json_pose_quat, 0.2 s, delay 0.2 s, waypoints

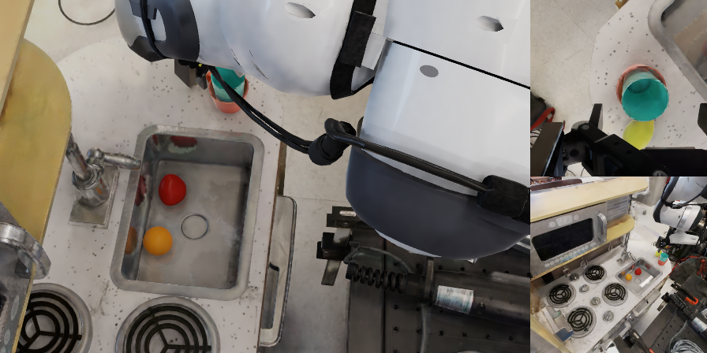R 535 -356 92, 1 0 -100, 65 76 1, 88. Camera 406 223 970, 6 -43 -90, -99 -13 0
{"arm": {"position": [0.535, -0.356, 0.092], "rotation": [0.007, 0.345, 0.939, 0.002], "gripper": 0.088}}

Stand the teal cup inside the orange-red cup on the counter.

{"arm": {"position": [0.533, -0.355, 0.132], "rotation": [0.003, 0.345, 0.939, 0.001]}}
